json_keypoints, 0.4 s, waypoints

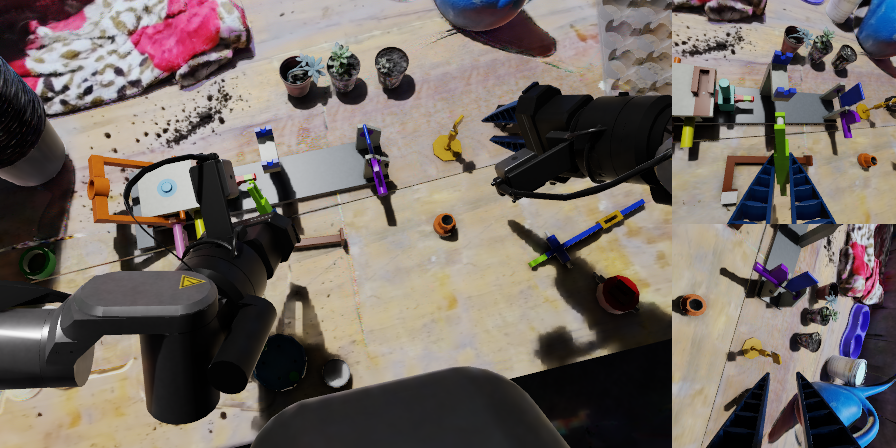R 438 -283 184, 52 39 -76, 69 33 65, 26. L 391 31 150, 64 -28 -72, -4 -94 33, 12. Camera 144 -7 841, 30 -6 -95, -21 -98 0
{"right": {"points": [375.6, -330.6, 274.9, 422.7, -290.9, 169.4, 454.3, -275.9, 199.2]}, "left": {"points": [314.3, 64.6, 236.4, 390.1, 15.8, 155.6, 391.3, 45.8, 144.9]}}

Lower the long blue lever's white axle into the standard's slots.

{"right": {"points": [369.0, -386.4, 230.3, 375.8, -349.7, 113.9, 416.3, -334.1, 130.5]}, "left": {"points": [322.7, 77.6, 165.5, 415.6, 26.2, 108.7, 421.6, 44.9, 105.0]}}
